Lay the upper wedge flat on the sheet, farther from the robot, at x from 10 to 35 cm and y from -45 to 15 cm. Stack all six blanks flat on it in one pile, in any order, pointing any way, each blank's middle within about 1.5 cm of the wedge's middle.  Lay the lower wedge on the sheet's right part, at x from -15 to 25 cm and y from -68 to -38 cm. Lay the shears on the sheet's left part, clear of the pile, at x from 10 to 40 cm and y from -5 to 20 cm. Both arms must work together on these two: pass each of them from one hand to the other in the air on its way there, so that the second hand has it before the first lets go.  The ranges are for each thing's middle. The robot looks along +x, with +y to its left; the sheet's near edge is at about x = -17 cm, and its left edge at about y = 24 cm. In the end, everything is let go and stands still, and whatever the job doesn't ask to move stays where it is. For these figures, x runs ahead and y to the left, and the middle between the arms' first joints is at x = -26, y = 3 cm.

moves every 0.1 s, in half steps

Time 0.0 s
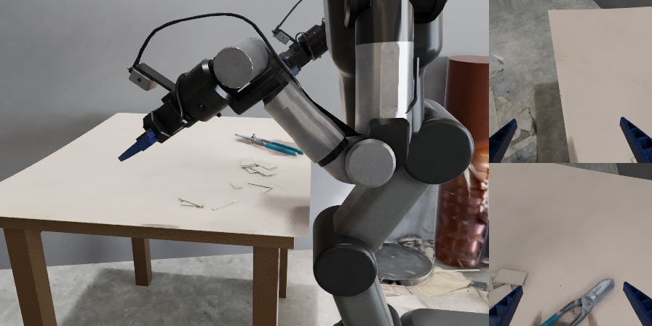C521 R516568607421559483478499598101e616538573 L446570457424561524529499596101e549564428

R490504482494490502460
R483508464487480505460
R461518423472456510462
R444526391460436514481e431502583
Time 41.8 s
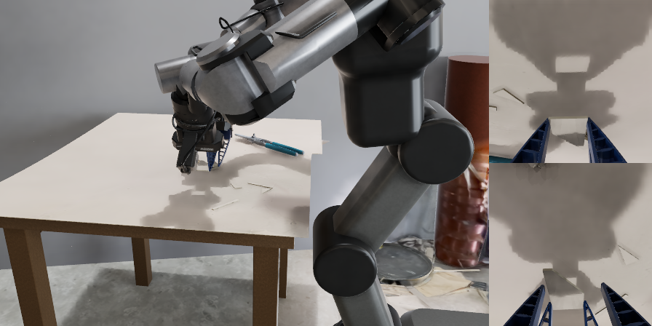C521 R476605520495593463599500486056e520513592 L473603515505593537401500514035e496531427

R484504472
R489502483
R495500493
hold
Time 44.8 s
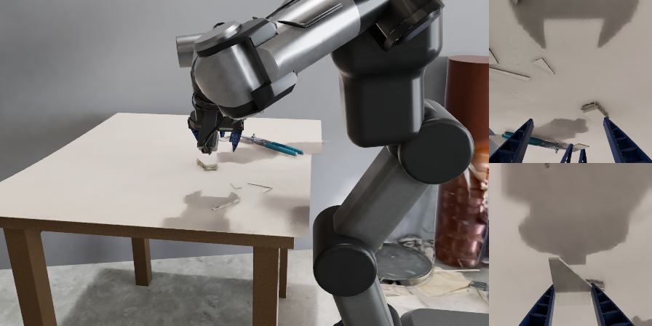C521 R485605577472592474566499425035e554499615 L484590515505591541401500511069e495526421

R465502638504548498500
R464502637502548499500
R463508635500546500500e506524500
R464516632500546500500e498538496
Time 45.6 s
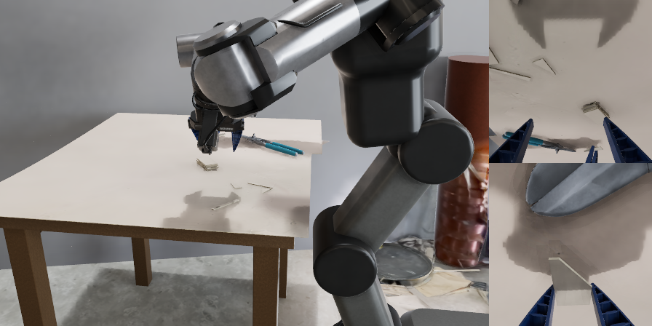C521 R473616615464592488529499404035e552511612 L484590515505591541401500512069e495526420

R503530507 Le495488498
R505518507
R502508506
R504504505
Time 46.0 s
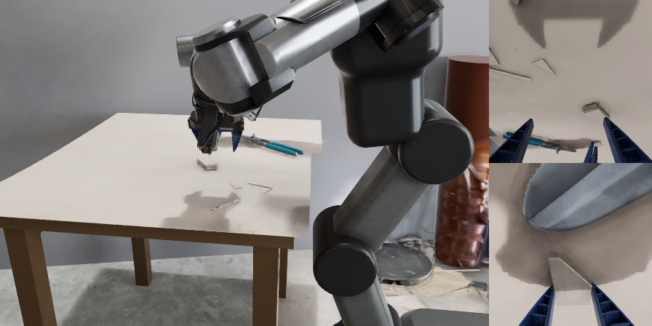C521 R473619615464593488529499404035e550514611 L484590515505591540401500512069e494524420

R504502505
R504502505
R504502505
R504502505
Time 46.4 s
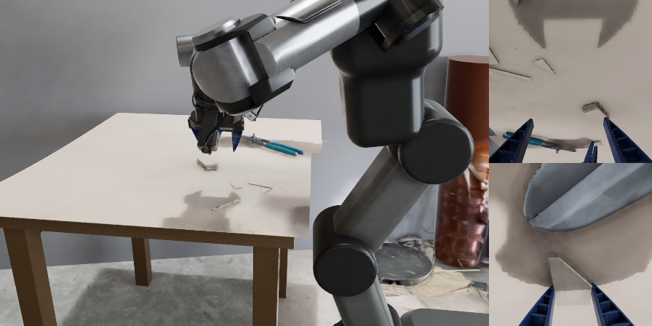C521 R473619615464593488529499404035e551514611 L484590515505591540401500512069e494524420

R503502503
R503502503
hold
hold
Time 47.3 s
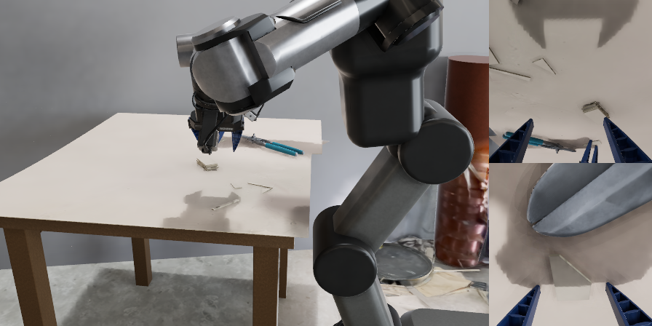C521 R474619616464593488528499404069e551513611 L484590515505591540401500512069e494524420

R502464499500506500507
R514452498503520497500
R527456493502530495500
R539454484503532492500
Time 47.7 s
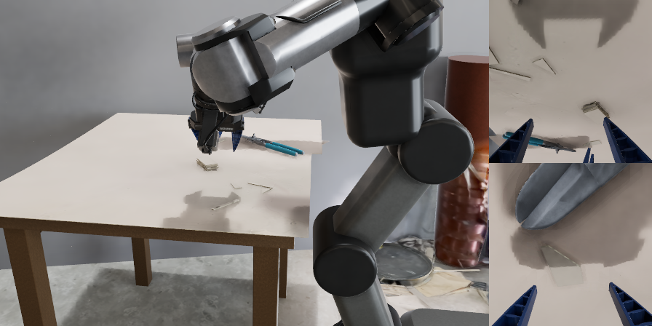C521 R478611615466594495510499401072e555504614 L484590515505591540401500512069e494524420

R536458487504530494500
R551474481502534495500
R555490481500532494500
R575500473498536490500
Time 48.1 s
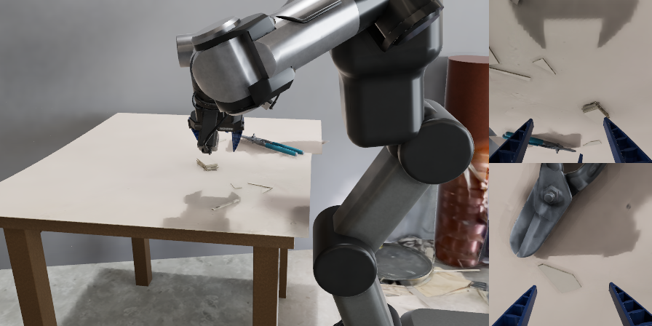C521 R488607611470595504484499401072e559495616 L484590515505591540401500512069e494524420

R561500481500532494500
R580506473498538490500
R558504484500530494500
R577506472496538491500
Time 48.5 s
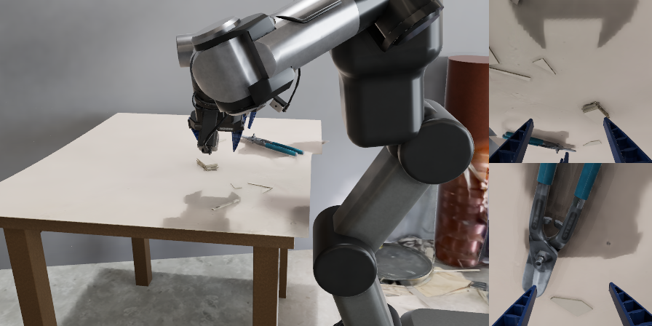C521 R501608607477597510458499409072e563492616 L484590515505591540401500512069e494524420

R590508471494552492500
R596514466494548490500e527498502
R567512478495532493500e522502501
R547508487497522497500
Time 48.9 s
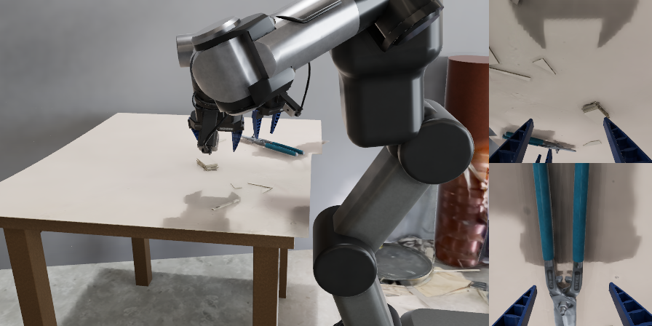C521 R516610602485598511433499426072e567492616 L484590515505591540401500512069e494524420

R522502495499510498500
R508500499
hold
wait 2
R498512505
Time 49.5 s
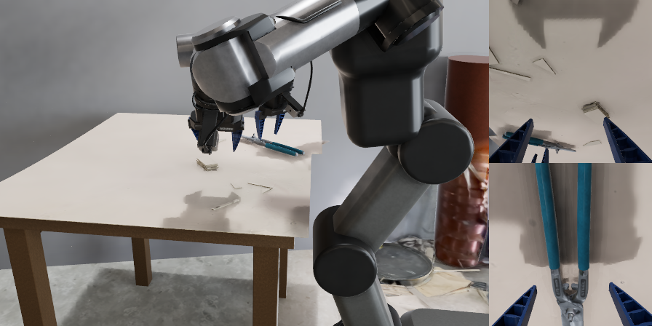C521 R518610601487598512431499428072e567491616 L484590515505591540401500512069e494524420

R498526510
R500538506
R501544502501498497500
R502534499
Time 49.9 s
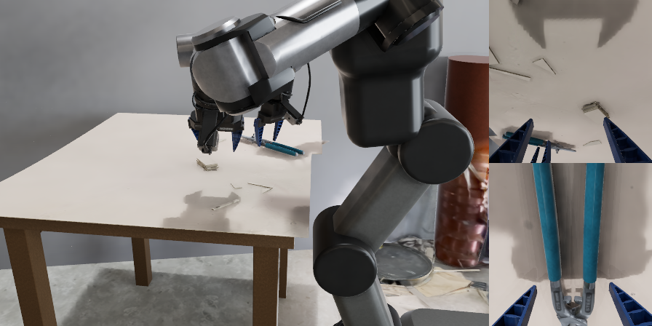C521 R518617603487598512431500427072e566497616 L484590515505591540401500512069e494524420

R502520499
R502508499
R502504499
hold
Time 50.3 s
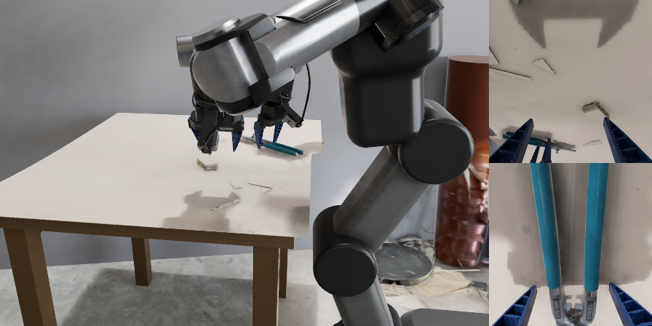C521 R518619603487598512432500427072e566499616 L484590515505591540401500512069e494524420

hold
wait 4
R502500499500500500460
R500500500500500500460
R499500498500500500468
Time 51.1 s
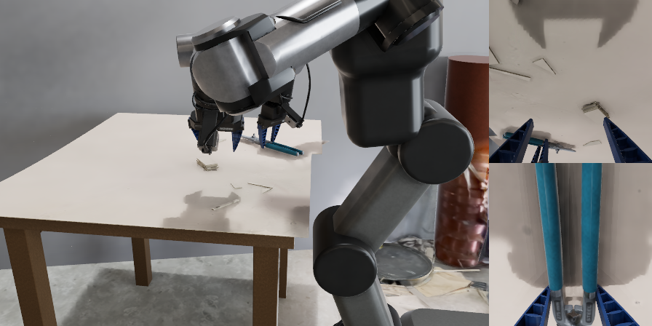C521 R518619603487598512432500427041e566499616 L484590515505591540401500512069e494524420

R499500498500500500486
R499500498500500500486
R500500500500500500486
R498482494
R496464491
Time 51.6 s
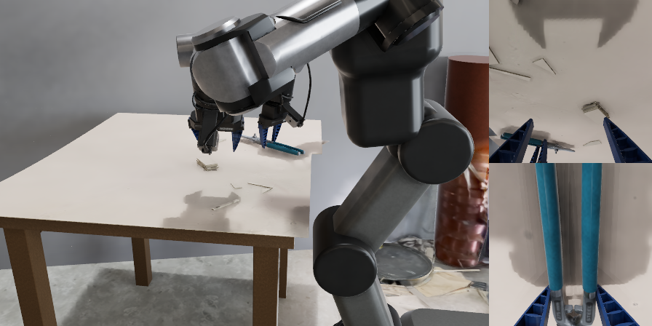C521 R519617601488599512431500427042e566498616 L484590515505591540401500512069e494524420

R487442479501480502490
R482432468502462504490
R484446452502448504490
R487462449501442502490
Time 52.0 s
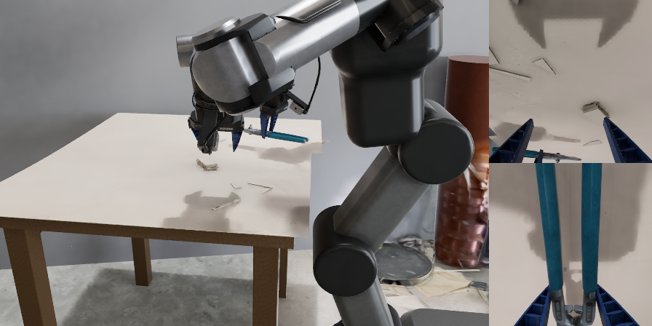C521 R517607593485599508456500410042e567491616 L484590515505591540401500512069e494524420

R490480441501440502490
R492488440501440502490
R494494433499438503490
R494496433499440503490
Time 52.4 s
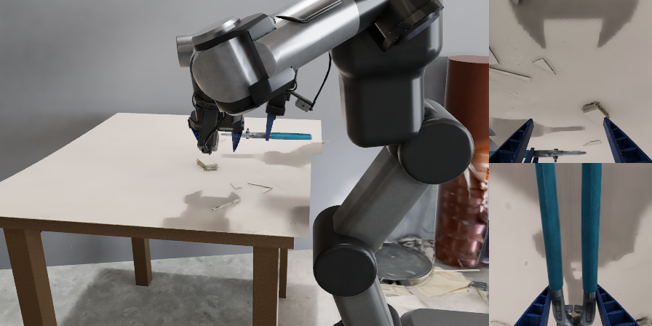C521 R517605580482598500499500400042e565492616 L484590515505591540401500512069e494524420

R492496434500440500490
R487496434500438500490
R480496432499438503490e483540496
R478496433499440503490e481544495
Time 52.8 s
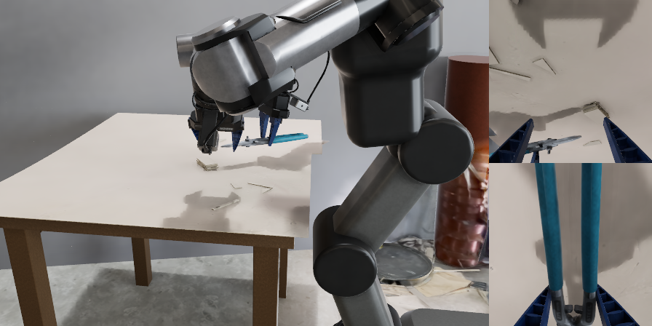C521 R516605569484599494539501408042e562498616 L484590515505591540401500512069e494524420

R476498432498442501490
R471498436498440501490
R462496440499440503490
R463496442499440503490
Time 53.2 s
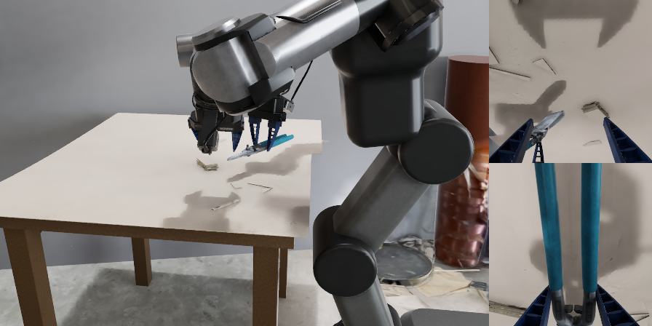C521 R512606555490599486579499438042e553507613 L484590515505591540401500512069e494524420

R458494442499440503490
R456494442499440503490
R454496441499440503490
R454496443499440503490e438536461
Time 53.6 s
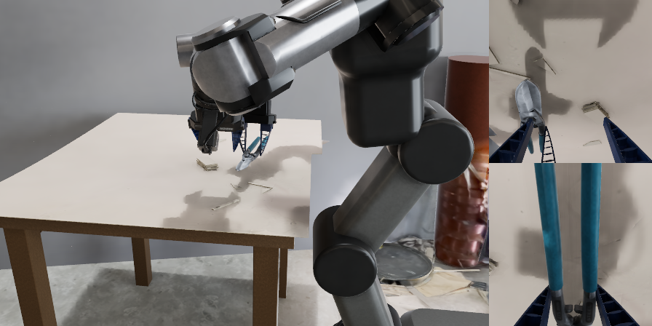C521 R505606544497598483598499479042e541513607 L484590515505591540401500512069e494524420

R435496428499464503490e429544445
R416494409499490503490
R418492409
R429492424
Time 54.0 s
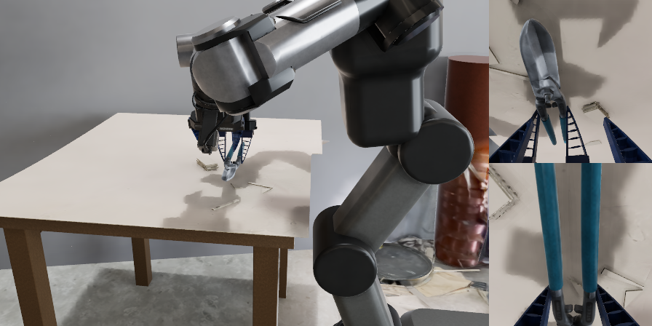C521 R491606528498598483599500489042e527521595 L484590515505591540401500512069e494524420

R451496451
R465494467
R483496485e481488486
R491496493e488486496
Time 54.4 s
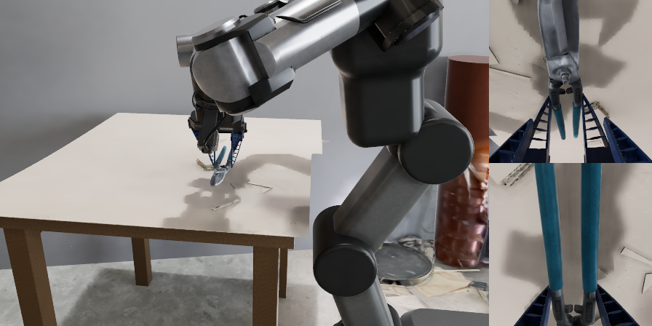C521 R486605522498598482599500489042e521522589 L484590515505591540401500512069e494524420

R494496500
R493496503
R494496502
R494496502
R496498500
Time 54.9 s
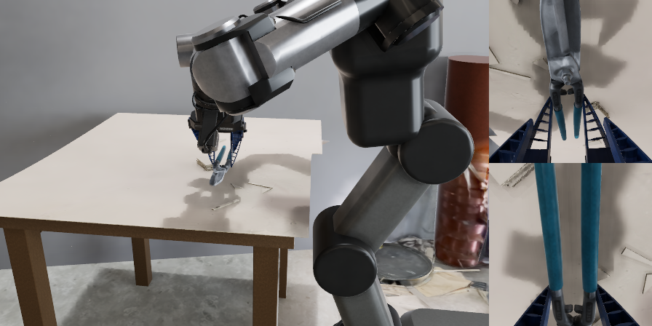C521 R486605522498598483599500489042e521521589 L484590515505591540401500512069e494524420

R497498499
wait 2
L501512502
L500526506
L505544511499498498500
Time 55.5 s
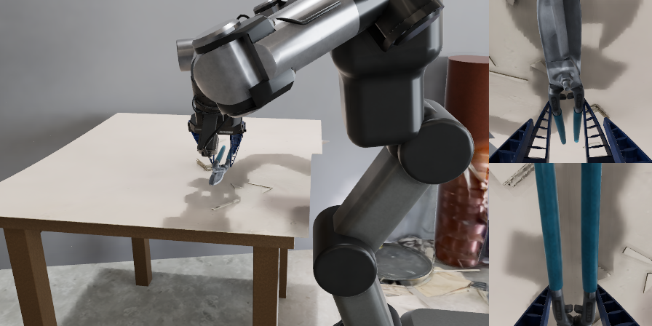C521 R486605522498598482599500489042e521521589 L484593516504591541401500511069e494526421

L508552514
L508550510
L504546505
L503532501
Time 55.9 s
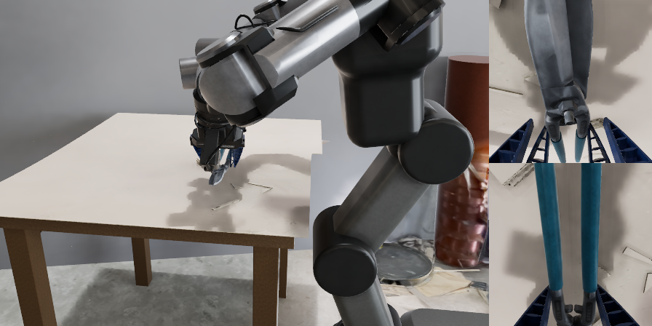C521 R486605522498598482599500489042e521521589 L484602517505591540401500511069e496530424

L503520501
L501510502
L503504501
hold
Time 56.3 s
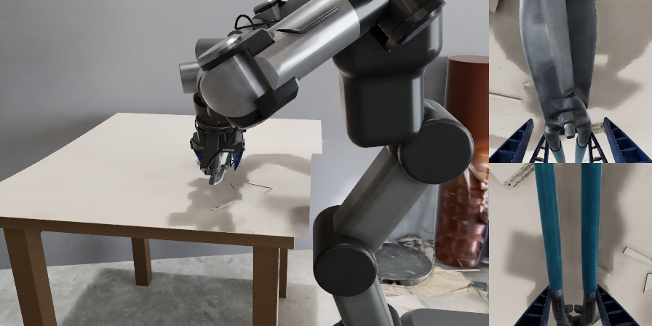C521 R486605522498598482599500489042e521521589 L484604517505591540401500511069e496531424

hold
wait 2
L503502501500500500460
L500502500500500500460
L500500500500500500470
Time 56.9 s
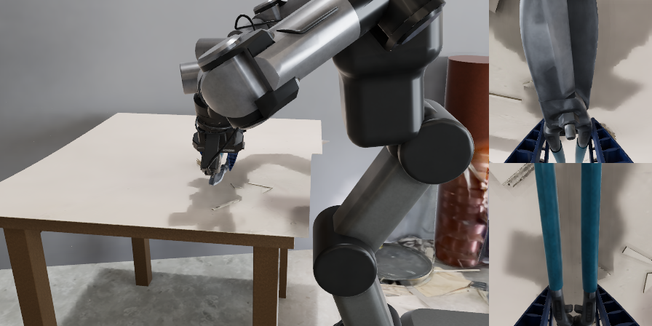C521 R486605522498598482599500489042e521521589 L484604517504591540401500511043e497531424

L500500500500500500483
L500500500500500500483
L500500500500500500483
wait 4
R500500500500500500526
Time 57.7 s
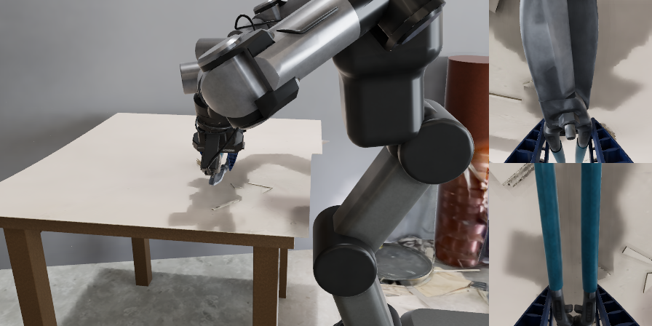C521 R486605522498598482599500489042e521521589 L484604517504591540401500511043e497531424

R500500500500500500526
R501500502500500500518
R503502503
R502484506e492474506 L497498497
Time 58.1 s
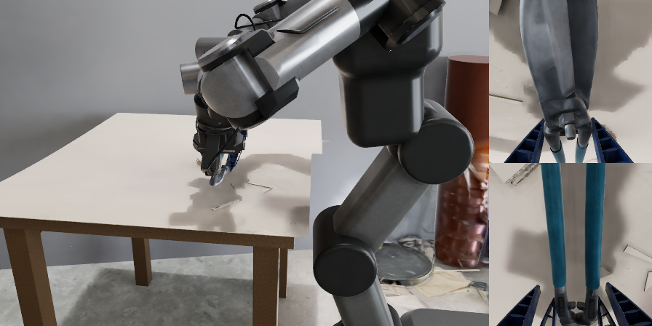C521 R486604522498598482599500489066e521519590 L485604517505592540401500511043e497531423

R503464507e492462512 L492498490
R502442532 L479498470
R510432550 L468498455
R514448574 L448498433498494501490
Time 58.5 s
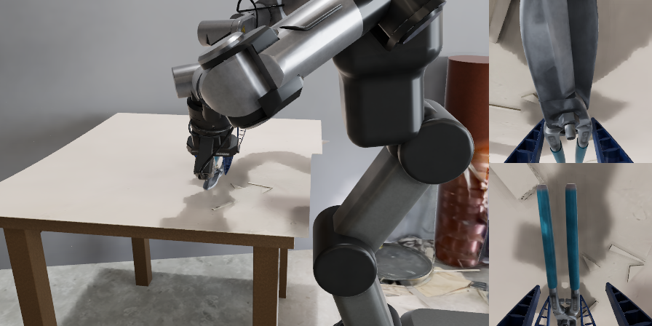C521 R487593529498598482599500489066e524511596 L481604510505592540401501511043e497529419

R519468585 L433498424494490500490
R521484582 L413502432492488501490
R521488571 L405502449493488503490
R516492548 L417514468495488504490
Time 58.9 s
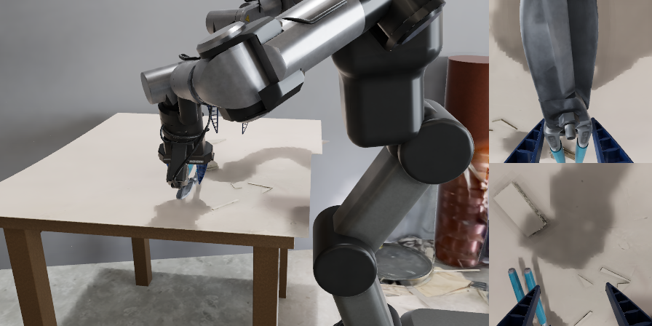C521 R491589544497598482599501489066e533504605 L464606498501593536400500504043e496526416

R511496532 L434532478494492502490
R505498513 L465536493
R502500506 L482530499
L494520500
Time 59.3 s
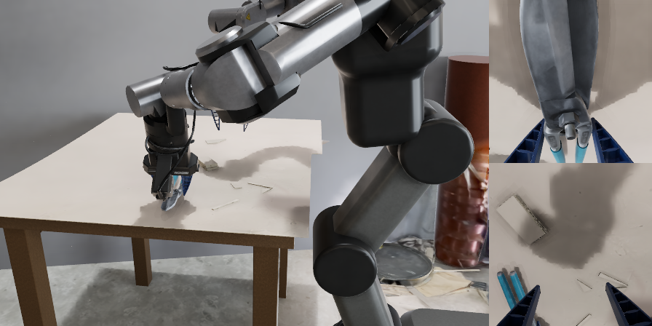C521 R491589546497598482599501489066e535503607 L457612496500594534400499502043e496528420

Re496488500 L499512498
Re496488500 L500504500
hold
hold
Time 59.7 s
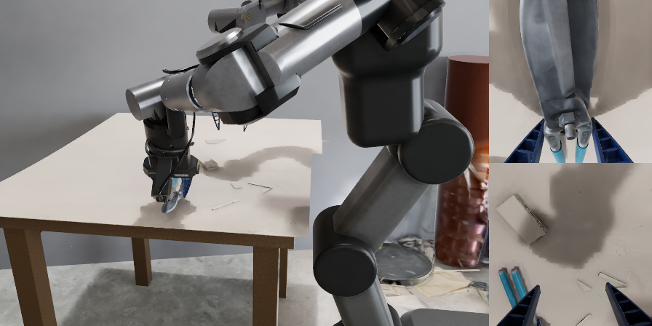C521 R491588546497598482599501489066e535501607 L457613496500594534400500501043e496528420

hold
hold
L497500499500500500527
L499500498500500500527
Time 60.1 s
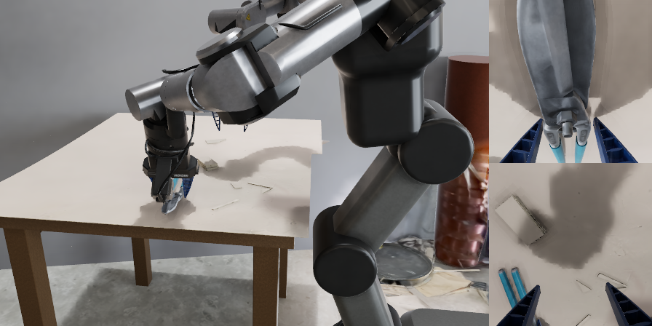C521 R492589546498598482599500489066e535501607 L457613496500594534400499501057e496528420

L500500500500498500520
hold
L500492496
L501482493
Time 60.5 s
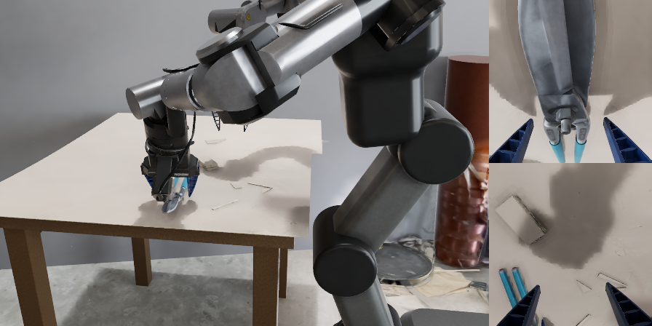C521 R492589546498598482599501489066e535501607 L457612496500594534400499501069e496527419

L501454491
L500432489
L496430491
L496442491
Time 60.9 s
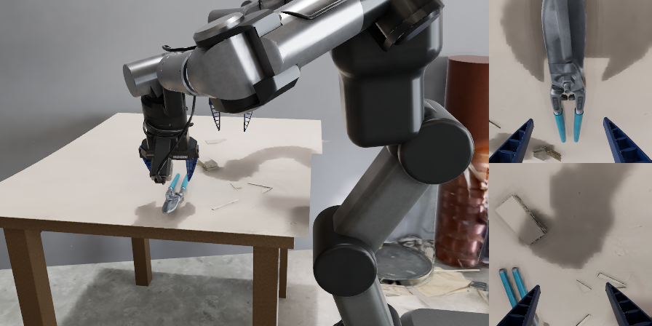C521 R492589546498598482599501489066e535501607 L458600494500594534400500501069e495522415

L500460494
L498474494
L501488497
L499496498
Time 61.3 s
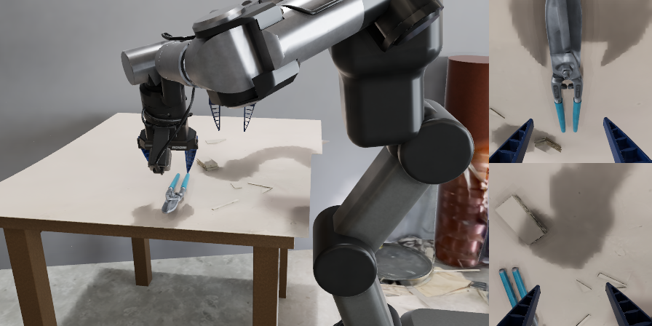C521 R492589546498598482599501489066e535501607 L457596493500594534400499501069e495520414

hold
hold
hold
hold
